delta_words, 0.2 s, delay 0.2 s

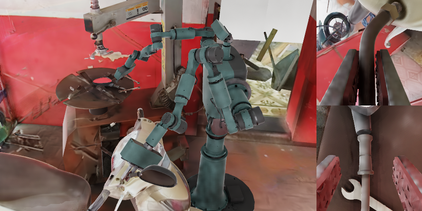R -269 1248 2145, -43 85 31, 57 0 82, 36. L -125 1012 988, -58 73 -37, 72 67 19, 10. Camera 1334, 0 56 83, 100 0 0

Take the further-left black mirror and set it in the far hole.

R right 0 close 1 L left 3 down 2 near 2 tipnear 1 cw 10 tipleft 2 close 10
